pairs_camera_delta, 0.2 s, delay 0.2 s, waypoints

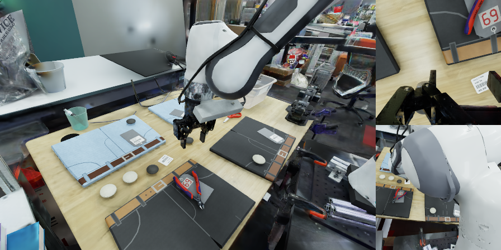R 16 58 592, -8 83 55, -86 22 -46, 68. Camera 481, 7 -83 -56

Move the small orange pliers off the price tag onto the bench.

position x=+14 y=+15 z=-40 rotation rx=+0.4 ry=+5.8 rz=+3.7 grip=-1
